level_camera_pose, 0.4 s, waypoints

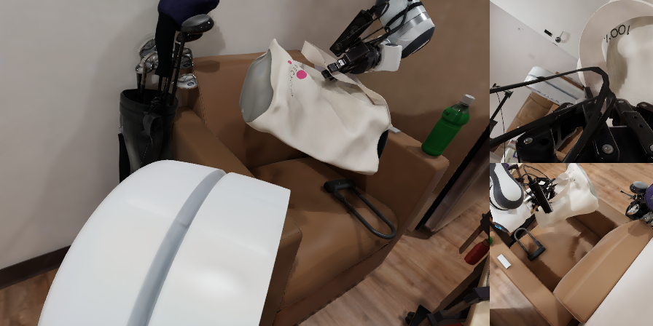R 234 217 695, -76 8 -65, -31 83 47, 18. Camera 482, 6 60 80, 100 -9 0
R559554424424508435469583547018

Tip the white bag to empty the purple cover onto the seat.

R559553426428515432497597525000
